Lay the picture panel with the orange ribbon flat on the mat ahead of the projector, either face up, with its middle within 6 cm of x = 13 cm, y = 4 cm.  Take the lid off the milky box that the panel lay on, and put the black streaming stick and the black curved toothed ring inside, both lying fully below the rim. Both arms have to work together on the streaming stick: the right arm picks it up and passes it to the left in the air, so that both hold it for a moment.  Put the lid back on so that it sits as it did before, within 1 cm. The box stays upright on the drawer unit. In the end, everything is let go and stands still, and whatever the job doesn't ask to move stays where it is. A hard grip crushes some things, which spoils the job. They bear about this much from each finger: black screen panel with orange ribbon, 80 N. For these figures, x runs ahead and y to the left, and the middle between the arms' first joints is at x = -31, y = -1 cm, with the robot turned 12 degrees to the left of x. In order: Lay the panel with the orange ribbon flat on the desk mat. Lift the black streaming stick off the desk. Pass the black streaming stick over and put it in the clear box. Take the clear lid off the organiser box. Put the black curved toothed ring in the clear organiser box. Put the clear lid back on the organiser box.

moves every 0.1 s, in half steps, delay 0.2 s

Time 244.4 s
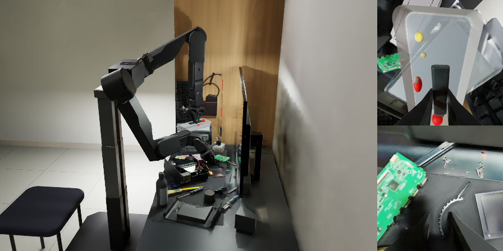C520 R534721695558581499498500400028e464673638 L507677741501600502439499579019e509552728

L502512496494496499507
L502510498
L498510496
L496510498
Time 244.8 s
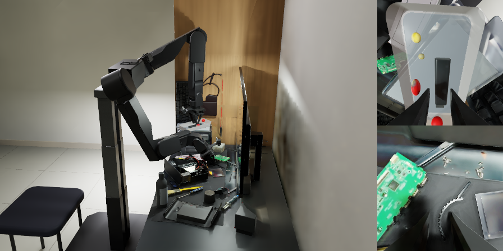C520 R534721695558581499498500400028e464673638 L508678741501600502440499580028e510553731

L498508500
L500506500
hold
hold
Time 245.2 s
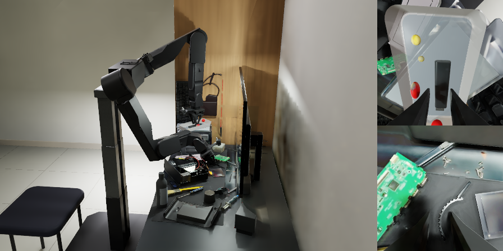C520 R534721695558581499498500400028e464673638 L507679741500600501439500579028e510554732

hold
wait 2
R498502498500500500472 L500490500
R498502498500500500472 L500480500
R499502494500502500486 L500450500e472446541
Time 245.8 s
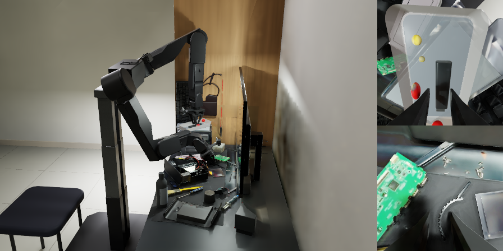C520 R534721696558581499499500400014e464673638 L507679740500600501439500579028e509553733

R504496496 L504424500e456420555
R501498494 L511424487496498496500
R502496496 L509444487502504500500
R502496496e511492493 L518444484508512503500e466452498
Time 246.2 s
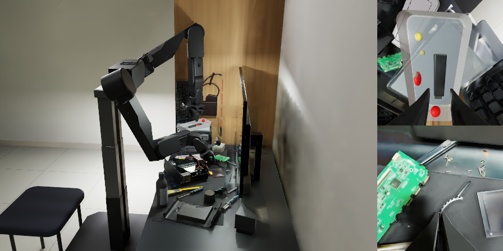C520 R533721695558582499498500400004e464673638 L508670741500600501439499579028e505545738

R502496496e513492492 L536430476513518505500e459446491
R504482498 L560412463502514496500
R507470493 L560404475499510492500
R509452491500496496497 L546398481499510494500e436434517
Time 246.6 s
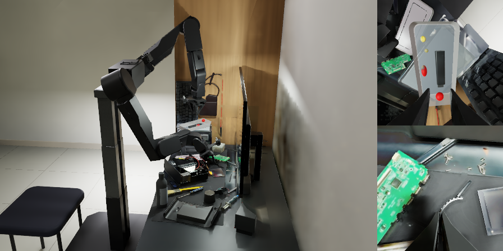C520 R532721696556583499497501400004e465672637 L510659738492600505445491583028e498536739

R515436490499494494497 L540398479499506494500e437442531
R529402493502470486497 L539400471495504494500
R534382502504448483497 L538400480500508496500
R521372506504444479497 L540404477504510498500e452464501
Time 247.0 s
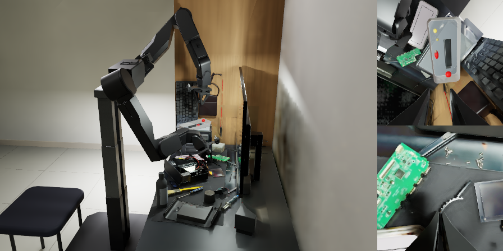C520 R530715697553585505507501400004e468669632 L516641735490599505450491586028e488525741

R504370522504446479497 L537410474508510497500e464472498
R477370549506448483497 L535430468504510496500
R468366556506452481497 L530440480506508495500
R455370563504458481497 L521456486508506497500e490492499
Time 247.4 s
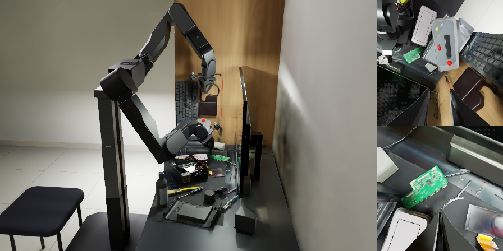C520 R530694701553581526544500410004e476662620 L521626731489599509456487589028e481520742

R447376566504462483497 L517468486506506497500e497498512
R433384582507464487497 L508484483
R420388598507468489497e539472562 L502496498
R413408606509470491497 Le507506525
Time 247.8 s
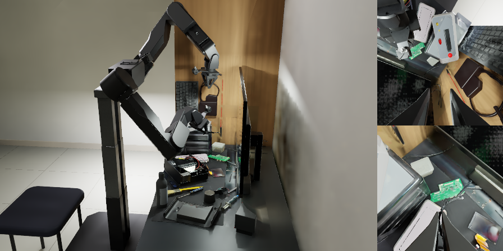C520 R517673713548578540566497425004e483655623 L525619729490599513460484590028e480519743

R413434602512474497497 Le508510531
R436474574508484499497 L500502496
R450498560506490499497e510490549
R470514538504494500497e509488529
